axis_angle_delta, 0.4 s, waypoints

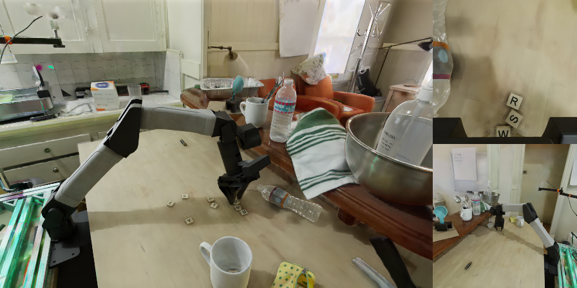R 469 -177 14, 10 -45 -89, -97 -23 0, 34. Camera 125 -590 488, 48 74 -47, 85 -53 3

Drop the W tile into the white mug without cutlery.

position: 0.0 0.0 0.0; rotation: 0.21 -0.02 -0.98 0.3; gripper: 0.8
